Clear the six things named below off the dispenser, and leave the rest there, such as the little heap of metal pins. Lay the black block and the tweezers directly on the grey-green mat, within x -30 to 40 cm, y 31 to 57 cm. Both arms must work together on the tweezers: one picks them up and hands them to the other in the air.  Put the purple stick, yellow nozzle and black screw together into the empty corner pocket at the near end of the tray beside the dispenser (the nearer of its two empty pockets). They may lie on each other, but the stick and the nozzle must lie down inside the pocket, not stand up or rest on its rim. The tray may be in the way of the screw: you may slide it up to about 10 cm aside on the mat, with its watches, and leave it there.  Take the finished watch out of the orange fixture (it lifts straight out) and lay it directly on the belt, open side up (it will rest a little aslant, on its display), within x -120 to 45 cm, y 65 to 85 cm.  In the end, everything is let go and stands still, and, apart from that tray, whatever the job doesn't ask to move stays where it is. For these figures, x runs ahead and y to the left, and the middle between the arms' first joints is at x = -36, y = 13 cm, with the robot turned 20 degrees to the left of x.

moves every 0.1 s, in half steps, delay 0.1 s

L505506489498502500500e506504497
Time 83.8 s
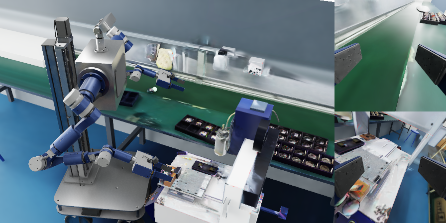C534 R502791544592538488500470405086e359772548 L528789743593536491490499400086e387776757

L514518454493506505500e523516491
L529530406485512508500e550532480
L541532358481520508500e573540469
L546526315479528511500e596544460
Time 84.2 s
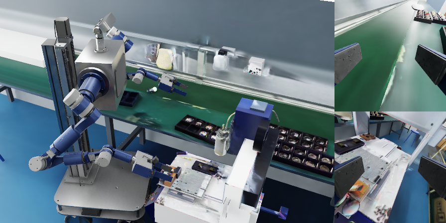C534 R502791544592538488500470405086e359772547 L534794725590539480482490402086e397781753

L543510277481536510500e617544453
L532486250487544508500e631534448
L512466241495548505500e640522442
L491452247504552500500e642506442
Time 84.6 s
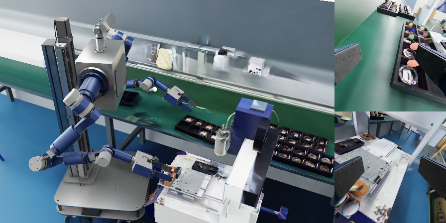C534 R502791544592538488500470405086e359772547 L541794674576542450454480413086e422787743

L471448270511552495500e636492443
L459450302517546490500e625480448
L454458340521540487500e609472454
L457468382521532487500e590470461
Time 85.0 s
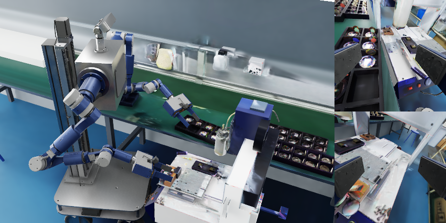C534 R502791544592538488500470405086e359772547 L533785631558545432426493433086e446785733

L466480420517524490500e565474470
L478490456511514495500e536484483
L490496485504506498500e513494494
L496498497
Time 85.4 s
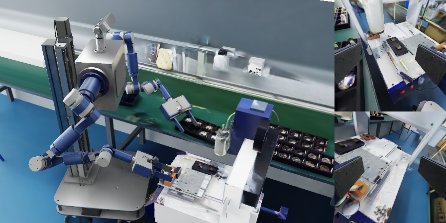C534 R502791544592538488500470405086e359772547 L529782620553548430419504441086e457781728

L496502499
L496502499
L496502499
L496502500
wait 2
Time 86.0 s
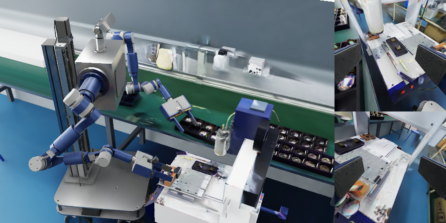C534 R502791544592538488500470405086e359772547 L529782620553548430419503441086e457781727

L492506487e499498490
L476520453502508502500e495494472
L455536411504518503500e494488450
L433546379503524506500e490482435
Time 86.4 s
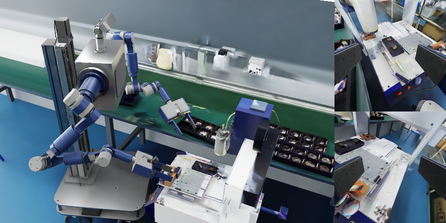C534 R502791544592538488500470405086e359772547 L524787610547551428415503447086e456779722

L417548365503528506500e487476425
L406542362502528504500e486470421
L404534373502526504500e487466425
L412526392502524504500e488466435
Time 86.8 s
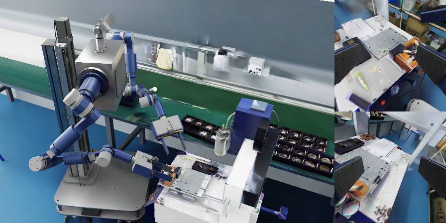C534 R502791544592538488500470405086e359772547 L505796582530554421406502465086e454774708

L432514420500518502500e492472451
L458506453498510500500e495484472
L484502482e497494488
L496500497
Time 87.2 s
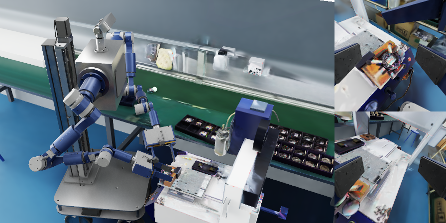C534 R502791544592538488500470405086e359772547 L495799570523554419404501473086e453770700

hold
hold
hold
L500508498500500500472
L497516494500500500472
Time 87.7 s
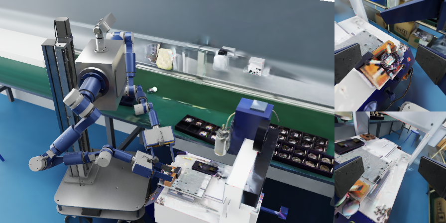C534 R502791544592538488500470405086e359772547 L495799570523554419404501474070e452770699

L497522492500500500488
L499524490e463496476
L501526488e454494471
L497516492
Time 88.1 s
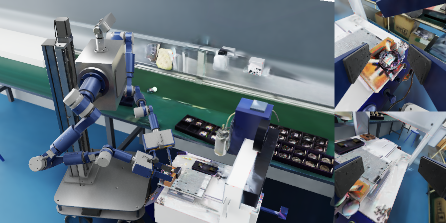C534 R502791544592538488500470405086e359772547 L495804568523554419404501474059e448770697

L499516494
L501524490
L503518492e477488479
L503512494e473488479
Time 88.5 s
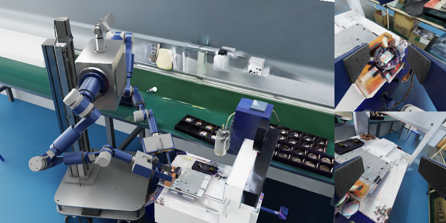C534 R502791544592538488500470405086e359772547 L495809567523554419403502474059e445768695

Re500500500 L498508496e497494492
L500510496
L502508498
L502504498
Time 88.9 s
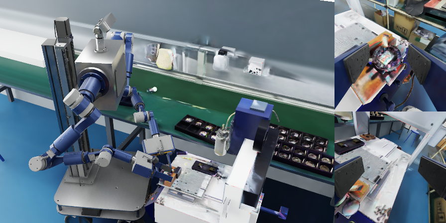C534 R502791544592538488500470405086e359772547 L495810565523554419403501474058e444767693

L500502500500500500460
L500502500500500500460
L500502500500500502460
L500500500500500500460
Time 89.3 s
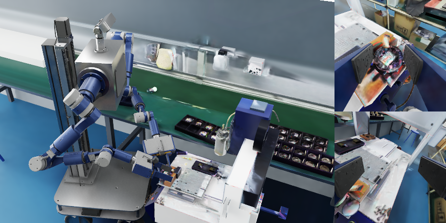C534 R502791544592538488500470405086e359772547 L495810565523553419403501474047e444767693

L500500500502500500460
L500488500
L500478502
L500480502
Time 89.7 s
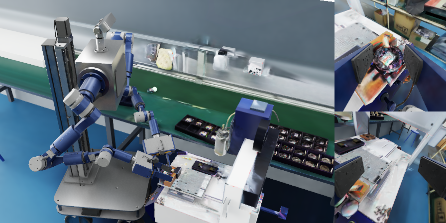C534 R502791544592538488500470405086e359772547 L495808566523555419404501474047e444767693

L501480506
L501476510
L501476512
L500476514e475502495
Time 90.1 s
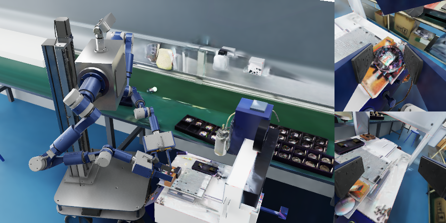C534 R502791544592538488500470405086e359772547 L495803567523555419404501474047e443768693

L499480512e469500492
L499480512
L502480516
L502478518
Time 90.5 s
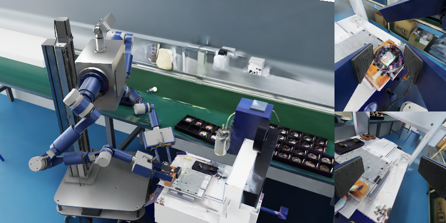C534 R502791544592538488500470405086e359772547 L496799571523555419404501474047e439768693

L500478518e477502497
L500480518e473500493
L498480518
L496480519
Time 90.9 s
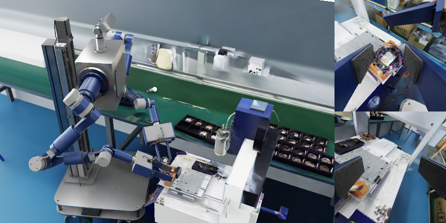C534 R502791544592538488500470405086e359772547 L496795575523555419404501474047e436769693

L494480517
L496478517e481500496
L496478517e477498495
L494478517
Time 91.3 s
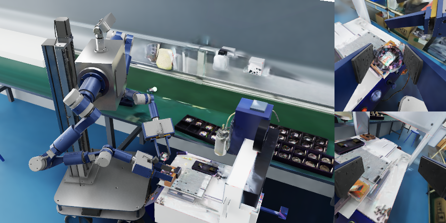C534 R502791544592538488500470405086e359772547 L495790578523555419404501474047e433770694

L494480519
L498484512
L499494506
hold
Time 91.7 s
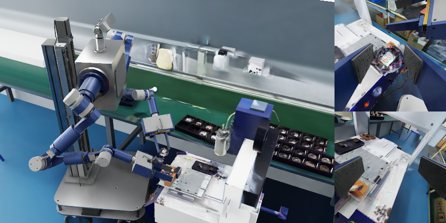C534 R502791544592538488500470405086e359772547 L494787581523555419404501474047e432770694

hold
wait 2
L511500505498498500490e502500502
L539498519496490502490e502502504
L578500543493478507490e505504505
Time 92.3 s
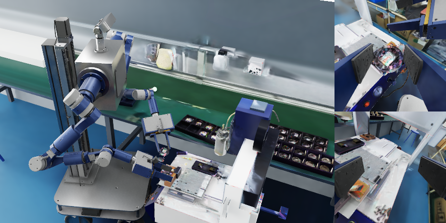C534 R502791544592538488500470405086e359772547 L496787582524554419404500472047e432770694

L615500568489468507490e505506509
L643504599489460507490e507508511
L664506633487452508490e508508513
L674506666487444508490e508508515
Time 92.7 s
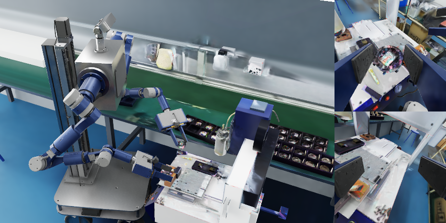C534 R502791544592538488500470405086e359772547 L526788603544549425417491445047e433772697

L674508700486438504490e508508517
L666506731488436499490e506508517
L645506758490434499490e508508515
L619498775492434497490e510506515
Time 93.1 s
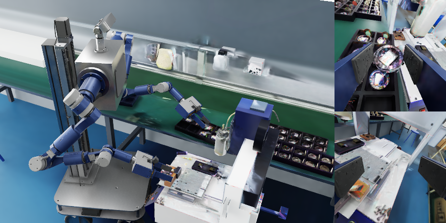C534 R502791544592538488500470405086e359772547 L561790652574544449452483414047e434774700

L587494779495436493490e508506515
L556488773499440492490e506504513
L527484753501446492490e507504511
L507478723501454492490e505502509
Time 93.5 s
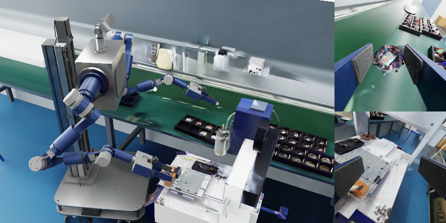C534 R502791544592538488500470405086e359772547 L574788710591539486493483402047e435775703

L492478680501462492490e505502507
L488480630501472494490e502502504
L489490576501484496490e500500502
L496496529502494498490e500500500
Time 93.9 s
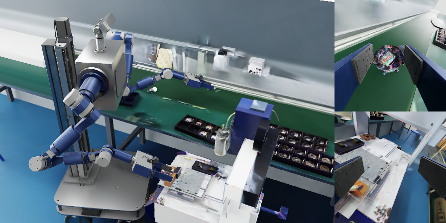C534 R502791544592538488500470405086e359772547 L572784739593535507513484402047e436775704

L500498504
hold
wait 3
L502510502
L506520501
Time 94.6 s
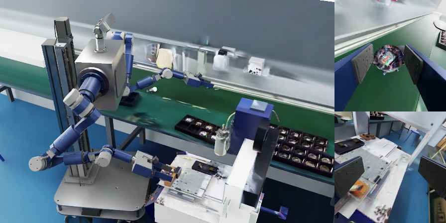C534 R502791544592538488500470405086e359772547 L572784740594534507513484402047e436775704

L508524501
L508524503
L510526503
L508522501
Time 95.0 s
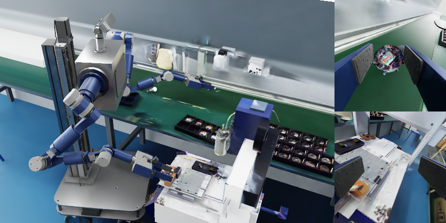C534 R502791544592538488500470405086e359772547 L574790740594534507513484402047e436776706

L508522501
L508524503
L508526503
L508522501
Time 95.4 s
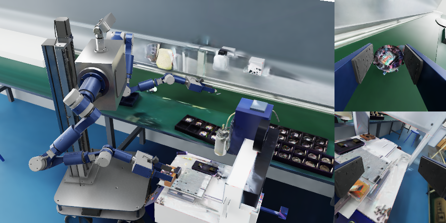C534 R502791544592538488500470405086e359772547 L576795740594534507513484402047e437777708

L508522501
L508524503
L510524503
L508520501
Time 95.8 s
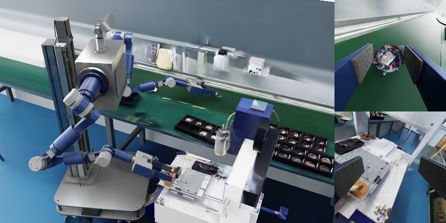C534 R502791544592538488500470405086e359772547 L577799740594534507513484402047e437778709

L506522501
L506526501
L504522501
L502518502
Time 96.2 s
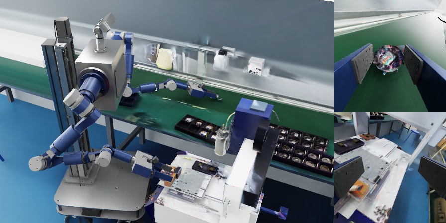C534 R502791544592538488500470405086e359772547 L579805740594534507513484402047e438778710

L500518502
L500512500
L500506500
L500502500500500500514
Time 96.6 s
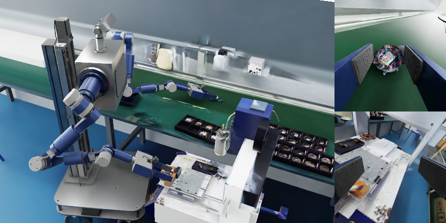C534 R502791544592538488500470405086e359772547 L579806741594534507513484402047e438779711

L500502500500500500514
L500502500500500500509
hold
hold
